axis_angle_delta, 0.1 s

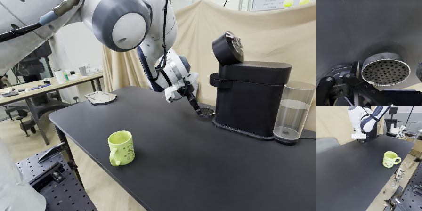R 769 -5 48, 34 -31 -89, 68 74 0, 84. Camera 101 -439 446, 61 67 -42, 72 -69 -7

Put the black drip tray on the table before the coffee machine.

position: 0.1 0.6 0.1; rotation: -0.03 0.10 0.99 0.7
